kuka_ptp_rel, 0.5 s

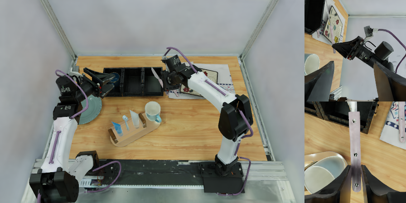R joints 33 106 92 -40 -2 17, 373 -43 160, 46 34 -82, 35 -92 -19, 14. L joints 6 55 48 -9 38 -72, 310 205 310, 81 -53 -23, 11 -24 97, 61. Camera -167 10 952, 50 2 -86, 1 -100 -1

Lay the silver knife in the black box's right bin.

R: PTP_REL {A1 -0.69, A2 5.56, A3 6.42, A4 -2.63, A5 -3.64, A6 -0.95}
R: GRIP(0.0)
L: GRIP(61.9)
